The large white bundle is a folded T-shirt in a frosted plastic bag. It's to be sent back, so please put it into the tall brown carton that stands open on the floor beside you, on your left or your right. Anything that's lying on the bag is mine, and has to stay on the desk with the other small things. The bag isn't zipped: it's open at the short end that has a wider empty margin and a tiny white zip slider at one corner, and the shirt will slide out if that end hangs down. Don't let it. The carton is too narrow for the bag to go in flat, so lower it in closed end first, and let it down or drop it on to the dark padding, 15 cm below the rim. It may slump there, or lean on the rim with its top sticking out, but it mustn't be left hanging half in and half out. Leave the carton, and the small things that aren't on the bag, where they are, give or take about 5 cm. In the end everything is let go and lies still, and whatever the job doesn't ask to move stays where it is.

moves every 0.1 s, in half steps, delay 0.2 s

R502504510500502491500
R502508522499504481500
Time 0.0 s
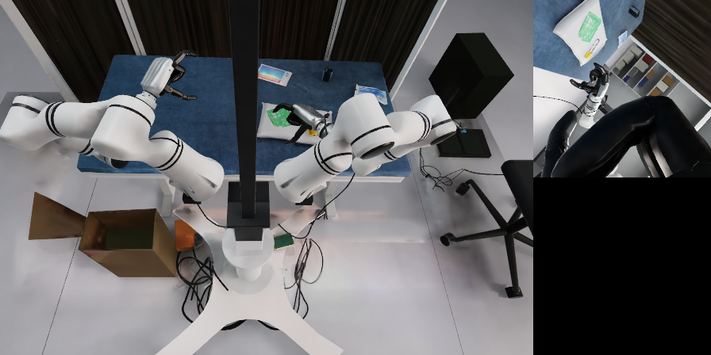C559 R520707423413546482464467587104e605642375 L454662430591533527507426566103e378633365

R501508532498504474500
R499508536499504468500
R499508536497504467500
R496508534496506469500
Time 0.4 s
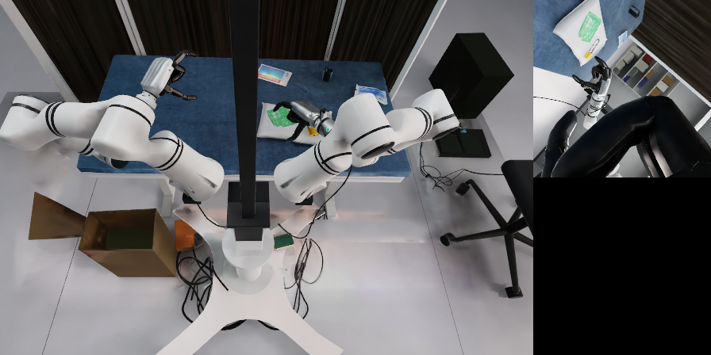C559 R521709428422560485461472588104e605639377 L454662430591533527507426566103e378633365

R496508537498506470500
R493508535497504471500
R494508537498504470500
R494508537499506468500
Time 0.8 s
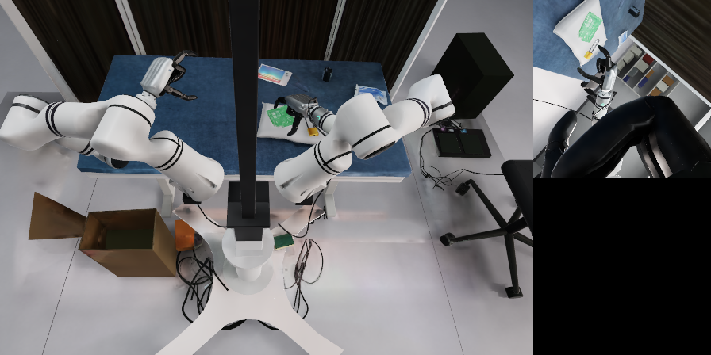C559 R522712436439578487460484590104e602634385 L454662430591533527507426566103e378633365

R492508536499506468500
R490508536498506470500
R493508539499504468500
R494510537500504470500
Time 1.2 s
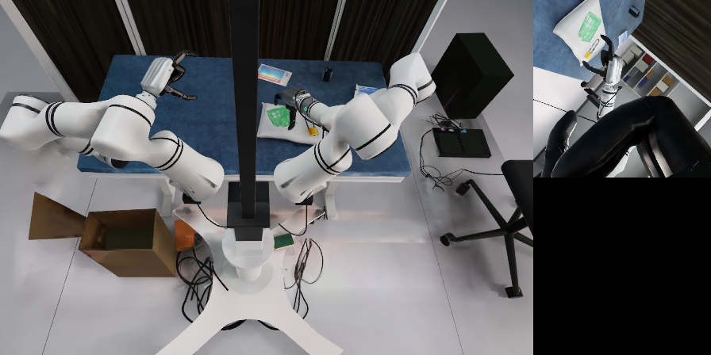C559 R523715444460591488461495592104e592630397 L454662430591533527507426566103e378633365

R494504524500504482500
R495506518501502485500
R499508520500502482500
R496506520500502484500
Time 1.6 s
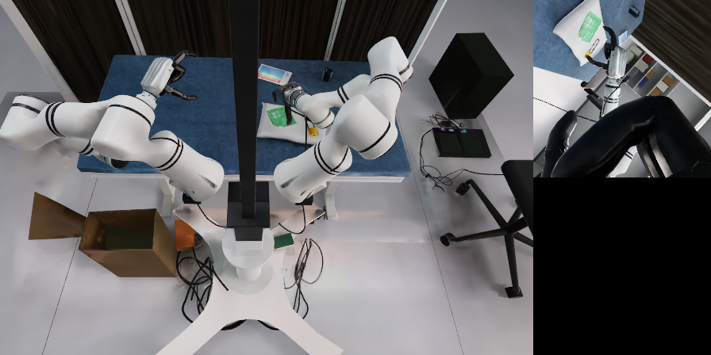C559 R523717450476597489463502593104e579627405 L454662430591533527507426566103e378633365

R495504518500502487500
R498502512500502491500
R497502510499502493500
R501504512500502491500
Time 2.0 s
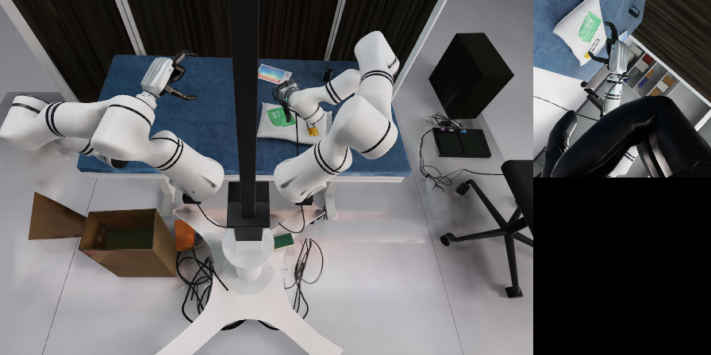C559 R523718454487599489465506594104e572625409 L454662430591533527507426566103e378633365

R497504514501502489500
R497504510500502491500
R495502504
hold
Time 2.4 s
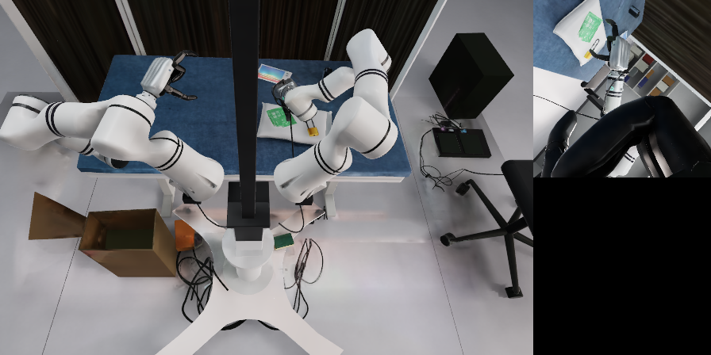C559 R523719456494599489467508594104e567625410 L454662430591533527507426566103e378633365

hold
hold
R500520500
R500540500
R502548496
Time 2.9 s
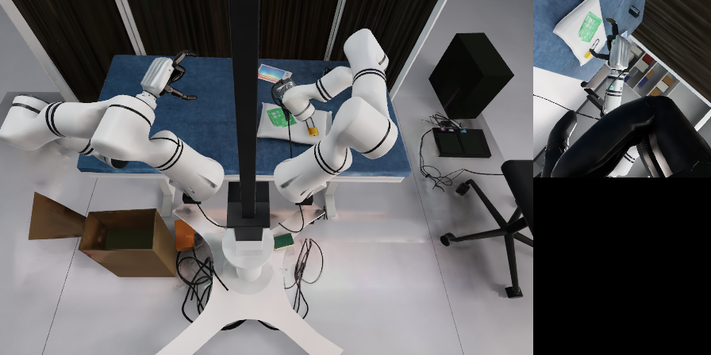C559 R523719456494599489467508594104e566626410 L454662430591533527507426566103e378633365

R502542496
R501534498
R501530498
R501518498
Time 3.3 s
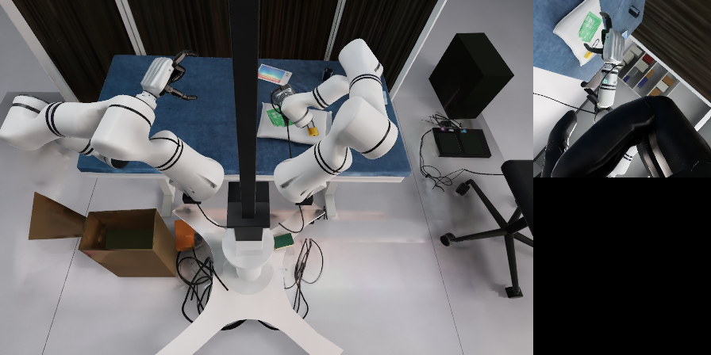C559 R523727457495599489467508594104e565632409 L454662430591533527507426566103e378633365

R500510496
R501508494498500499460
R501506494498500499460
R503510490496500500474
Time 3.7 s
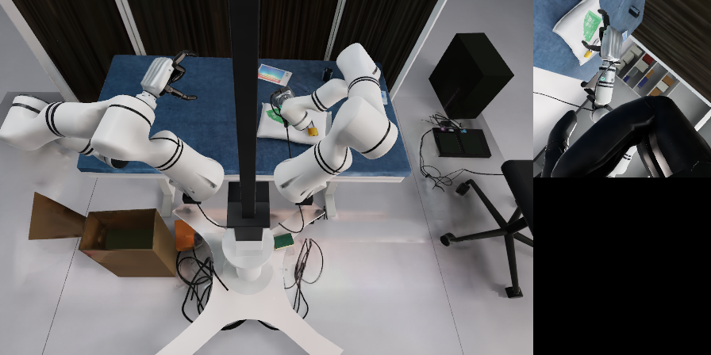C559 R523729457495599491467507594097e564634409 L454662430591533527507426566103e378633365

R501510489496500500489
R500508491496500500493
R502508492496500500494
R501506494497500501494
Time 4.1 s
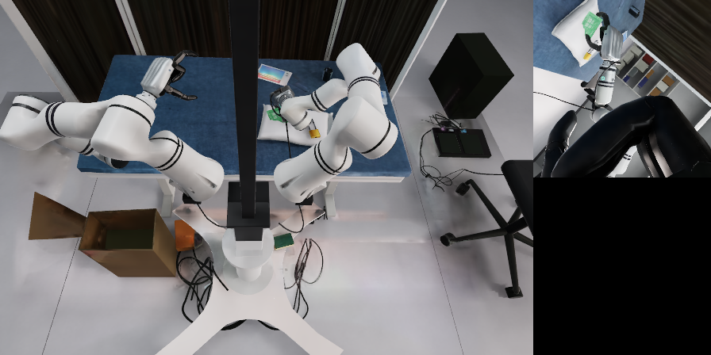C559 R523729458495599491467507594070e564634409 L454662430591533527507426566103e378633365

R501506494497500501494
R501506494497500501504
R501506494
R501506494
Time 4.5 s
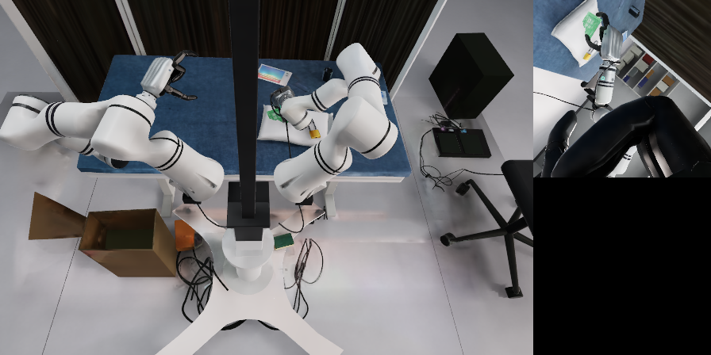C559 R523729457495599490467508594070e564634409 L454662430591533527507426566103e378633365

R501504494
R501478494
R501452494
R499436502503500499514
R500428513
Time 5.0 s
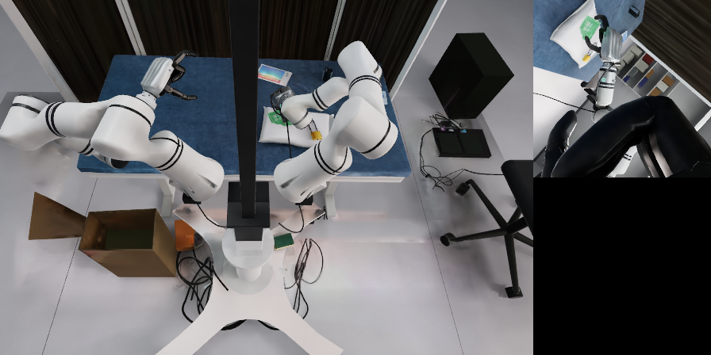C559 R523728455495599487467510594061e565632409 L454662430591533527507426566103e378633365

R499456511503500499495
R499478511502500501490
R498490508
R498492508
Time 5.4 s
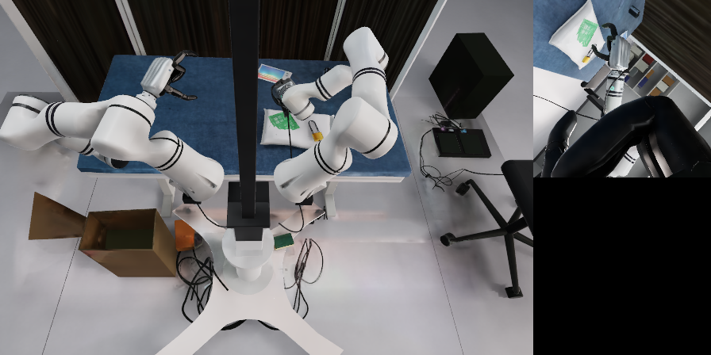C559 R523719455495599488468510594065e566624410 L454662430591533527507426566103e378633365

R499492506
R499492506
R499494506
R500496504
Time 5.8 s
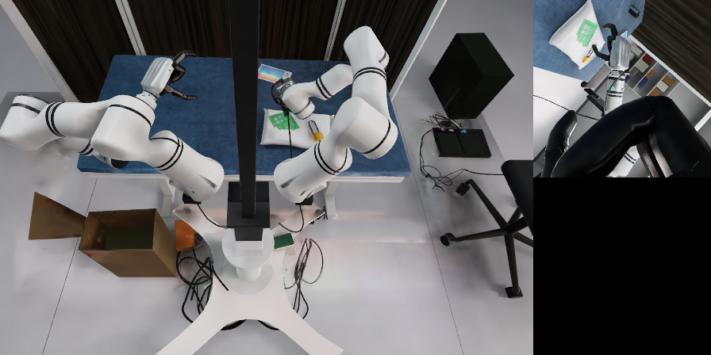C559 R523718456495599488468510594063e566624410 L454662430591533527507426566103e378633365

hold
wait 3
R500500500504488497540
R501502498506478497540
R506506492506470497524
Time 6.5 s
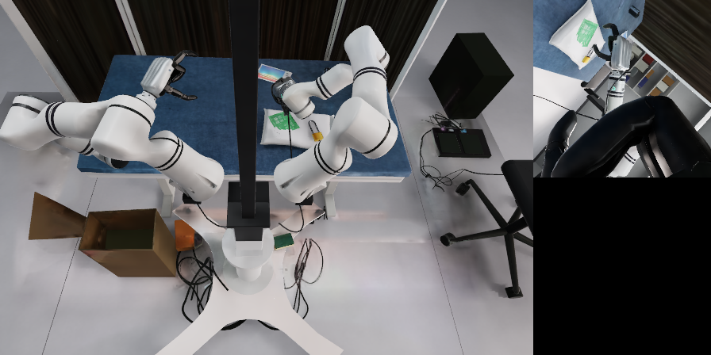C559 R523717456495599489466509594069e567623410 L454662430591533527507426566103e378633365

R507508490507466495508
R510506490506464494505
R508508489506462494500
R511506492508464493500
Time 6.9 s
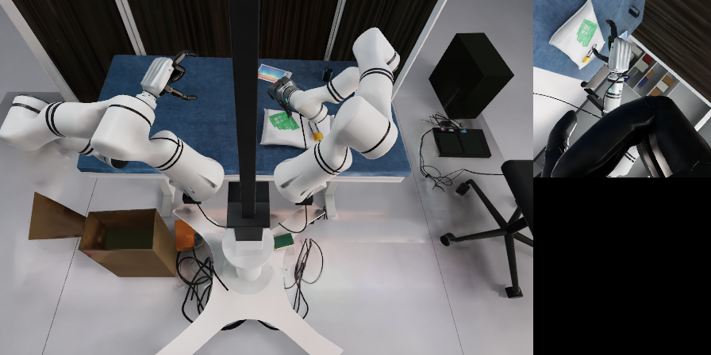C559 R522717456499600495446504584097e573623408 L454662430591533527507426566103e378633365

R513508493508464493500
R512506495508464493500
R514506496508464493500
R512506495508464493500
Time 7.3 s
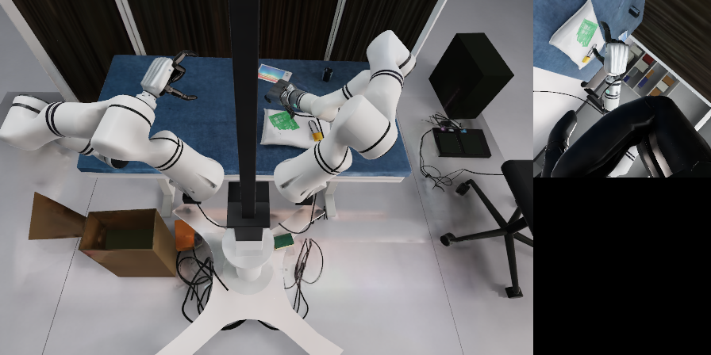C559 R522718454503600501425502566097e580622405 L454662430591533527507426566103e378633365

R515508497509464491500
R515508497509464491500
R514506499509464491500
R514506499510464490500
